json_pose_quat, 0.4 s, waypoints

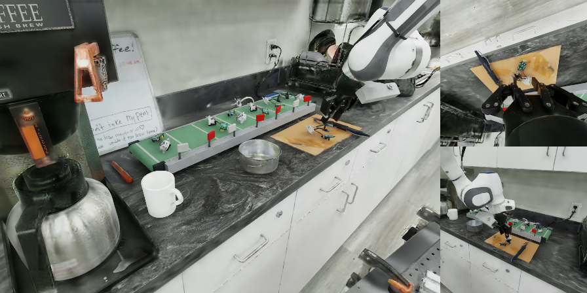R 531 -96 81, 33 -4 -94, 12 99 0, 46. Camera 46 625 425, 75 -45 -49, -52 -86 -1
{"arm": {"position": [0.531, -0.096, 0.081], "rotation": [0.166, 0.060, 0.984, -0.010], "gripper": 0.046}}

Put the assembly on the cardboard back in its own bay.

{"arm": {"position": [0.524, -0.094, 0.042], "rotation": [0.163, 0.084, 0.983, -0.016]}}
